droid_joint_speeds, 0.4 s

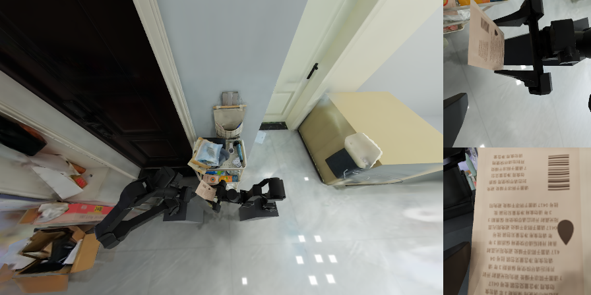R joints 83 101 13 70 8 11, 68 70 276, 25 92 -30, 94 -30 -14, 82. L joints -51 35 61 -82 19 -42, 36 158 452, 8 -61 -79, -28 -78 57, 86. Camera -107 -1 1094, 53 -2 -85, -4 -100 0

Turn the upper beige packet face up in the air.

[-0.11, -0.64, 0.07, -0.39, -0.51, -0.77, 0.10, 0.00, 0.00, 0.00, 0.00, 0.00, 0.00, 0.00]
